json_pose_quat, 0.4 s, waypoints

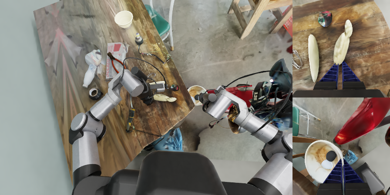R 444 -247 -58, 40 -5 -92, -63 -75 -23, 5. L 442 62 13, 6 -35 -93, -98 -18 0, 12. Camera 150 1 862, 33 12 -94, 4 -99 -11
{"right": {"position": [0.444, -0.247, -0.058], "rotation": [0.047, -0.913, 0.354, -0.199], "gripper": 0.005}, "left": {"position": [0.442, 0.062, 0.013], "rotation": [0.116, 0.754, -0.632, 0.140], "gripper": 0.012}}

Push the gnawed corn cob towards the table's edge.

{"right": {"gripper": 0.001}, "left": {"position": [0.451, 0.083, 0.013], "rotation": [0.128, 0.687, -0.704, 0.129], "gripper": 0.020}}
